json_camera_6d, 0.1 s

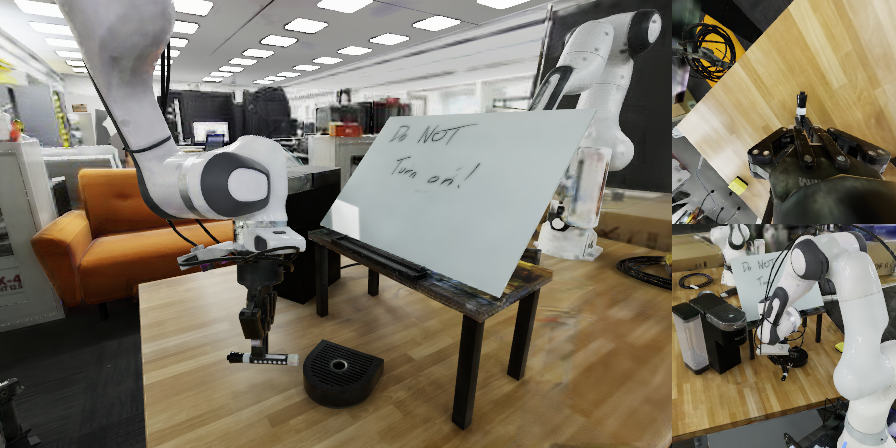R -128 211 556, -1 100 5, 6 -5 100, 13. Camera 405, 0 -96 -28
{"arm": {"position": [-0.128, 0.211, 0.556], "rotation": [-0.998, -0.018, 0.063, 0.064, -0.050, 0.997], "gripper": 0.013}}

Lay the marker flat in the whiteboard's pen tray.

{"arm": {"position": [-0.125, 0.211, 0.558], "rotation": [-0.998, -0.015, 0.064, 0.065, -0.054, 0.996], "gripper": 0.000}}
